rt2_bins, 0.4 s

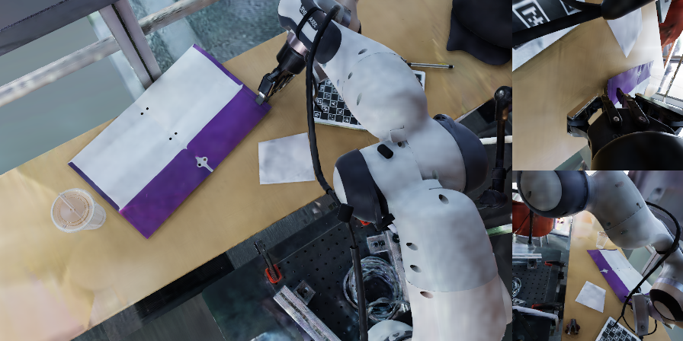R 679 -50 25, -15 68 -72, -23 68 70, 24. Camera 298 184 989, 22 -12 -97, -48 -88 0

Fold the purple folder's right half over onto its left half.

0 129 128 128 128 128 128 184
